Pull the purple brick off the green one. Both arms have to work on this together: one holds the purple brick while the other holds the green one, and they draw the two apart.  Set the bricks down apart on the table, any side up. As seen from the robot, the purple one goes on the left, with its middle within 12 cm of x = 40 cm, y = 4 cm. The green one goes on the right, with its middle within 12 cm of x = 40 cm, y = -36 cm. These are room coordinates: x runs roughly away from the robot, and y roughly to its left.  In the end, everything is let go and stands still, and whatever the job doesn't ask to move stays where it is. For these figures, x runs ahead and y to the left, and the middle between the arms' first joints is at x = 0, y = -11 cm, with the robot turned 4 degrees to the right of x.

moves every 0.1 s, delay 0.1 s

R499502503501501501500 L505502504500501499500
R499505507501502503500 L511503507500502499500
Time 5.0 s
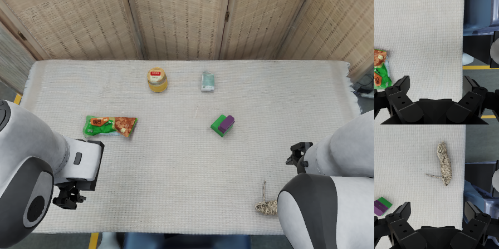C567 R565642270500600499497499400085e562556153 L439642272498600497494497400085e436555156

R496512516503505507500 L527509518499505497500
R494520524504508510500 L543514528497508496500
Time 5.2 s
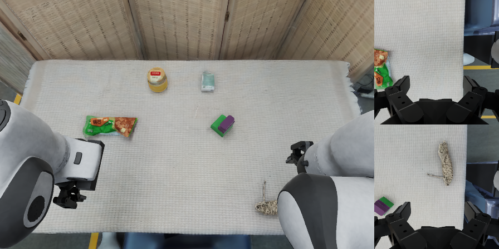C567 R565642272499600502496501400085e562556153 L440642274498600498493498400085e436555157

R492530533504511514500 L560522539496511494500
R491537538504513517500 L571527548494514493500
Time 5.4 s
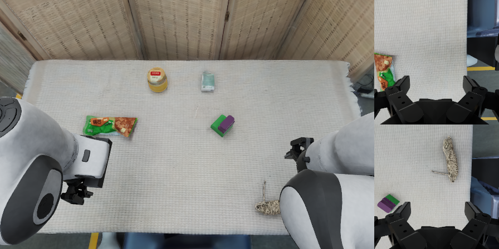C567 R564644276493600506492505400085e563554156 L447643278501600500489500401085e436553161

R489541541504514518500 L576531554493515492500
R488542543504514519500 L577533556492515492500
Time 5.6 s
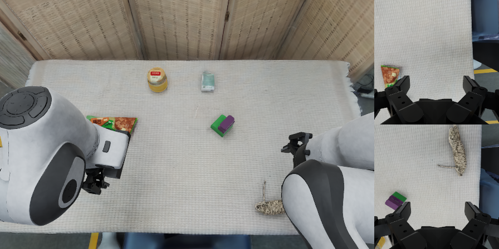C567 R562648282484598510483507402085e564552162 L458646284504600498481499402085e436550171

R488542543505513518500 L577534557492515492500
R488542543505513518500 L576534557493515492500
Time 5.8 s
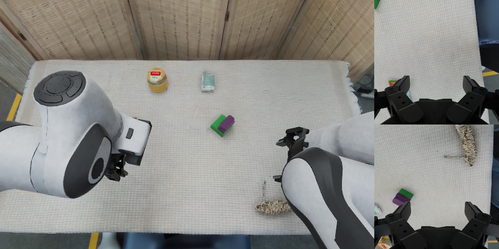C567 R560653289476596515475509404085e566550169 L468650292507600496474498403085e438548184

R489541542506513518500 L577534556494516492500
R489541542506512517500 L577534555494516492500
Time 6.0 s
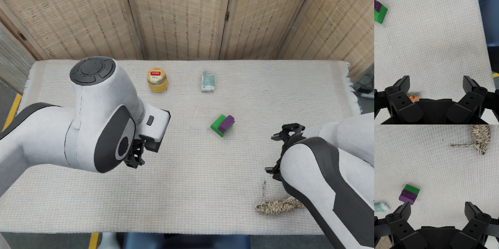C567 R558659295467592520467509406085e567548177 L479654300510599493467497406085e441548197

R490541542506512516500 L577534554494515492500
R491541544506512516500 L578535553494515491500
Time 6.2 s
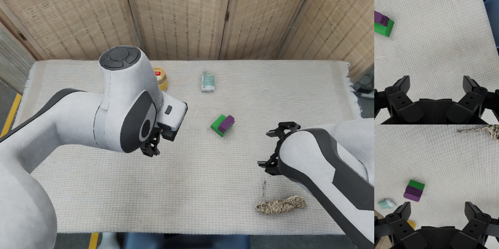C567 R555664300459587527460509409085e568548185 L489659307513599490460496409085e444550209

R491541545505513515500 L578537553495515491500
R492543546505513514500 L578539552495515491500
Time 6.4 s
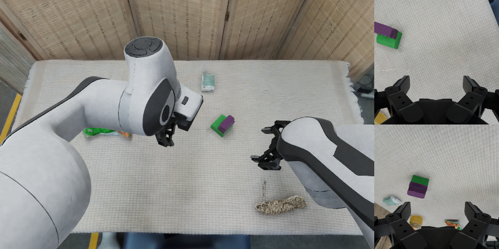C567 R553668306452582533453507412085e568548194 L499663315516598488453496412085e448553220

R492544546506513514500 L577541550495515491500
R491545545506512513500 L577543548494515491500
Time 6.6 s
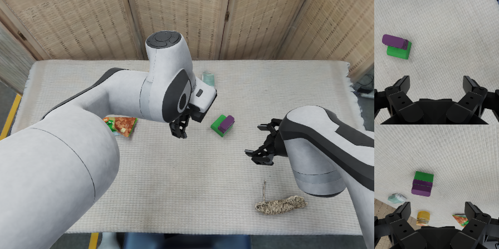C567 R551673311449576539445506417085e565549203 L510668322518597486447498415085e452559230

R491543540505510513500 L570543541494514492500
R492541536505510512500 L564542535494513492500
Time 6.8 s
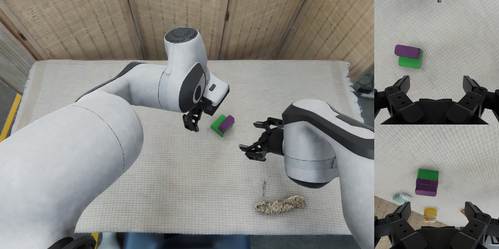C567 R548679316445571545440504420085e562551212 L520674329520597484441499419085e456566240

R493535529504508510500 L551539525494511493500
R495530523504507508500 L540536518495509494500
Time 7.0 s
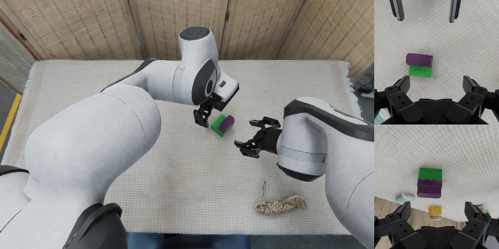C567 R546684320443567549436501423085e560553220 L527680333523596481437499422085e459574247

R498522517503505506500 L527528510496507496500
R499515513503504504500 L518520504497506497500
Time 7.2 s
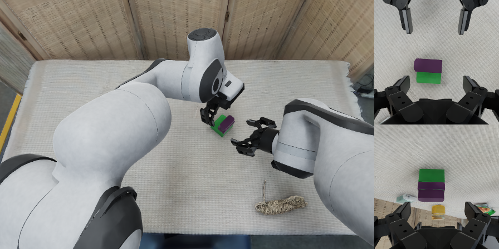C567 R545688323442564551434500425085e559555224 L532685335524595479435500424085e461579251

R501510510502502502500 L511511501497504498500
R501506507 L507505499497503498500
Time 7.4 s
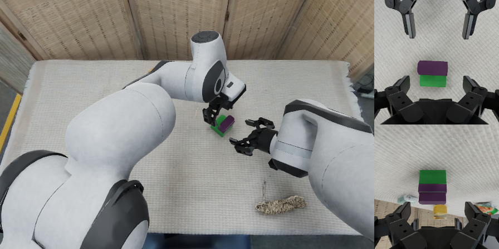C567 R545689324442563552433499426085e558556226 L533687336524595479433500425085e462581253

R501504506 L505502499498503499500
R501504505 L504501498498503499500
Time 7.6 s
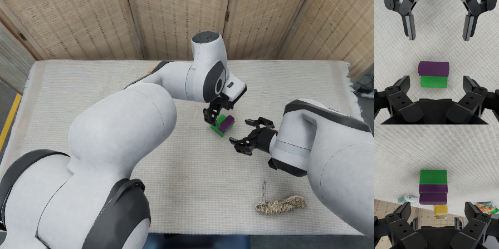C567 R545689324442563552433500426085e558557227 L534687336524595479433500426085e462582253

R501505504 L504502498497502499500
R501505503 L504503497497502499500
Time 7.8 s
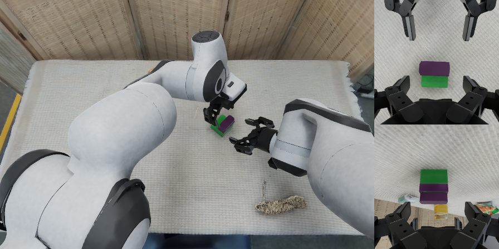C567 R545688324442563552433500426085e558557227 L533687336524595478433500426085e462582253

R501506503 L504504499
R501505502 L504504500
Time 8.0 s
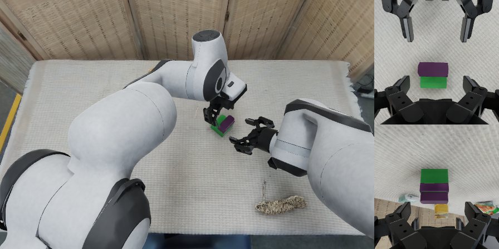C567 R545689325442562553432500426085e558557227 L534687336524594477432499427085e463582253

R500504502 L503503500
R500502501 L502501500
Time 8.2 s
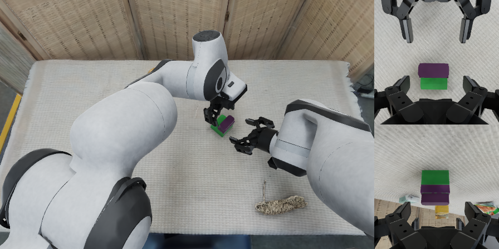C567 R546690325442562553432500426085e558557228 L534688336525594476432499427085e463583254

hold
hold
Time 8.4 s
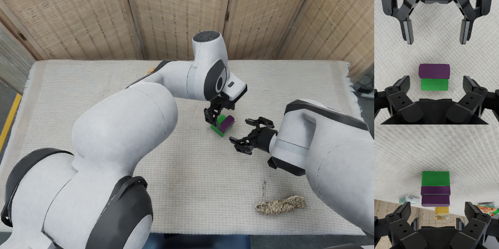C567 R545690325442562553432500426085e558558229 L535688336525594476432499427085e463584254

R500498500 L499498500
hold
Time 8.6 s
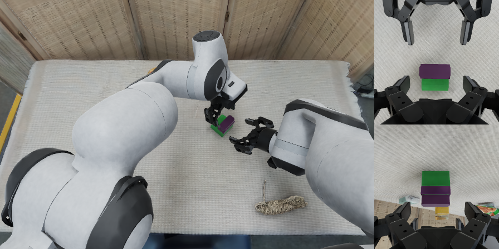C567 R545690325442562553432500426085e558558229 L535688336525594476432499427085e463584254

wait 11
R498504502500501500500 L501503499
R497510505 L503507499500501500500
R494520509 L505513497
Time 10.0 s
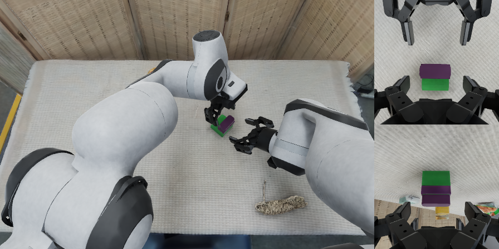C567 R545690326442562553432500427085e558558229 L535688336525594476432499427085e463584254

R492531513500501500500 L508520496
R491538515 L509525495
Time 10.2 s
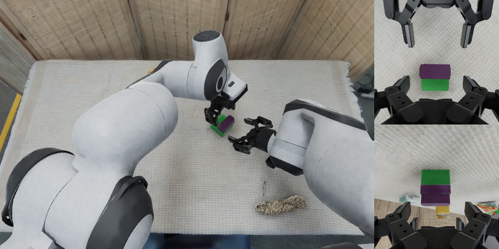C567 R544691326442561555431500427085e557559230 L535689335525594475432499427085e463584254

R491541516 L509527496
R492538515 L509525498
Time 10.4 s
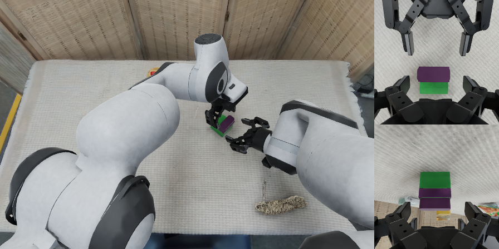C567 R542696328442561555431500428085e556561234 L536692334524593474431498428085e464585255

R494532514 L508521500
R497524512 L507516501
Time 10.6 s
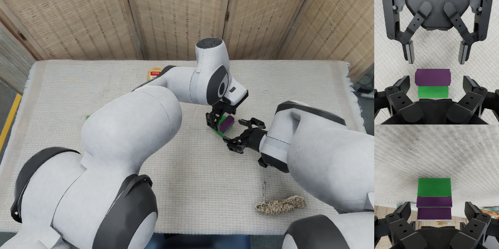C567 R540700329442561554431499427085e554564238 L536694333524593474431497428085e464586255

R498519510 L506513502
R498516509 L506511502
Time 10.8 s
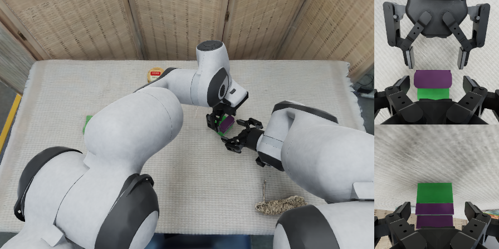C567 R540702330442561554431499427085e553565240 L537695333524593473431497428085e465587256

R498515508 L506512502
R497516507 L506512501
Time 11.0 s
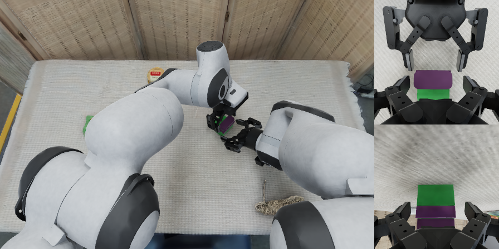C567 R539703331443561554431499428085e553566241 L537696333524593474431497428085e465587256

R497517507 L506513501
R497518507 L506514501
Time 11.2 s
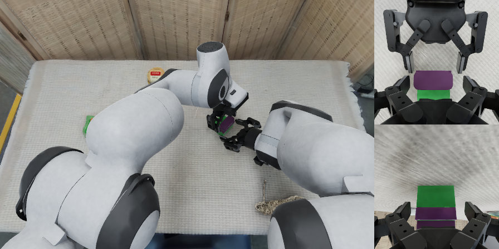C567 R539704331443561554431499428085e553567241 L537697333524593474431497428085e465588256

R499515506 L506512501
R500513505 L506510501
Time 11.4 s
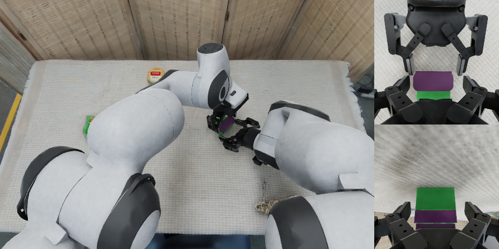C567 R538706332442561554431499428085e552568242 L537697333524593474431497428085e465588256

R501510504 L505509502
R501509504 L505508502
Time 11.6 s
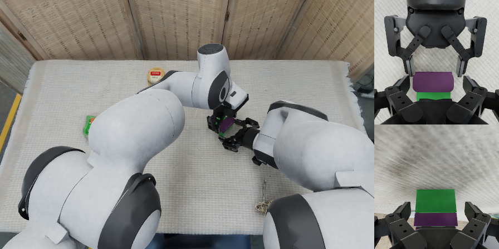C567 R538706332443561554431499427085e552568243 L538698333524593474431498427085e465588256

R500508503 L504507501
R500508503 L502505501
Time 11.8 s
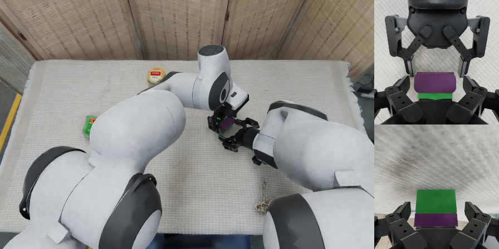C567 R538706332443561554431499428085e552569243 L538699333525594475431499427085e466588256

R500508503 L501502501
R500506502
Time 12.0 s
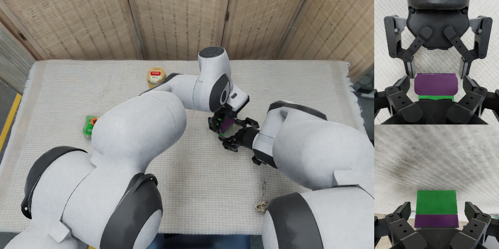C567 R538707333443561554431500427085e552569244 L539700333525594475431499427085e466589256

R500504501
hold
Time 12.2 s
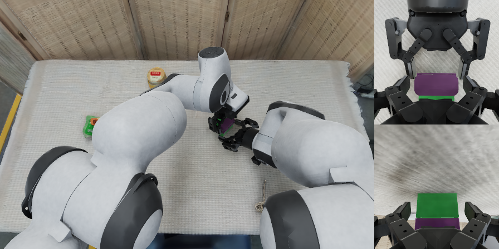C567 R538708333443562554431500427085e552570245 L539700333525594476431499427085e466589256

hold
R500497500
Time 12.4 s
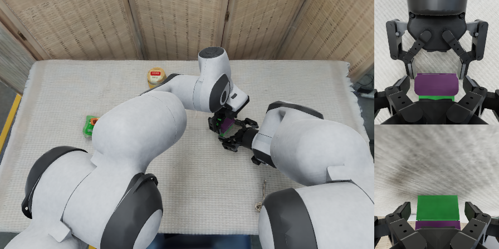C567 R538709333443562554431500427085e552570245 L539700333525594476431499427085e466589256

R500497500
R500498499
R500498499
R500498499
R500498499
R500498499
R500498499
R500498499
R500498499
R500498499
R500498499
R500498499
R500499498
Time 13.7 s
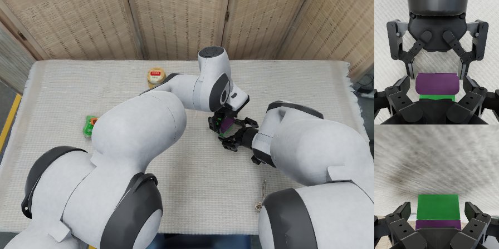C567 R538708333443562554431500427085e552570245 L539700334525594476431500427085e466589256

R500499498
R501500498
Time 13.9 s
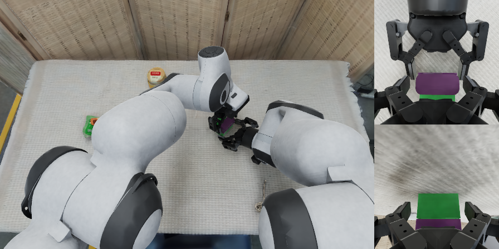C567 R538708333443561554431500427085e552570245 L539700334525594476431500427085e466589256

R501500498
R501500498499500500460 L499500499500501501460
R500500498499500500460 L499500499500501501460
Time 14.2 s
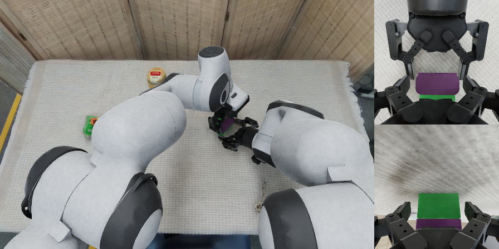C567 R538708333443562554431500427084e552570245 L539700334525594476431500427082e466589256

R500500498499500500460 L499500499500501500460
R499500498500500500460 L499500499500500500460
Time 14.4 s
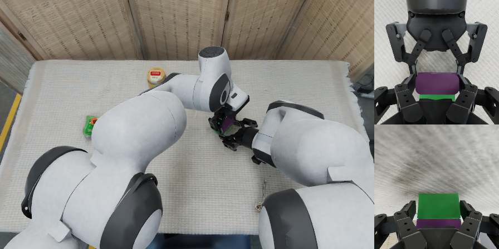C567 R539708333443562554431500427059e552570245 L539700334525594476431500428059e466589256

R499501498500500500460 L499500499500500500460
R499501498500500500460 L499501499500500500460
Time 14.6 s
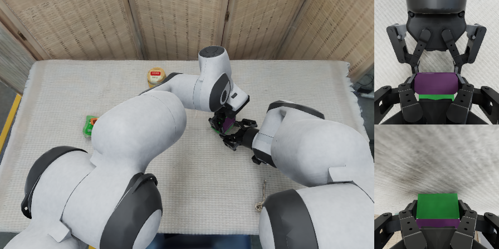C567 R539708333443562554431500427059e552570244 L539699334525594476431500428059e466589256

R499501499500500500460 L499501499500500500460
hold
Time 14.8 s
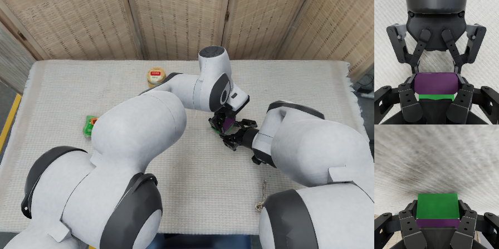C567 R539708333443562554431500428059e552570244 L539700333525594476431499428059e466589256

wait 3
L500497500
L500494500
L500487500
L500480500
L500475500
R500502499 L500472499
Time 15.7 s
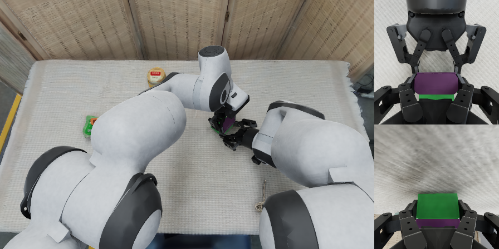C567 R538707333443561555431500428059e552569244 L538698334525594476431500428059e465588256

R500505498 L500471498
R501508497 L501471498
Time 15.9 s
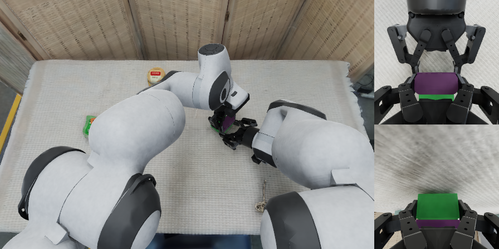C567 R538706334443561555431500428059e552569244 L538696334525594476430500428059e465587255

R501509497 L501475498
R501507499 L501481499
